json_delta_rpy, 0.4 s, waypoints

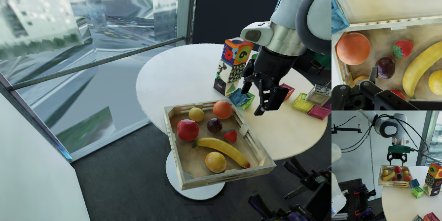R 469 51 177, 2 1 -100, -87 49 -1, 87. Camera 322 446 498, 58 -39 -72, -55 -83 0

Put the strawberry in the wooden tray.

{"arm": {"position": {"x": -13.3, "y": -0.8, "z": 3.3}, "rotation": {"roll": -0.2, "pitch": 1.3, "yaw": 1.1}}}
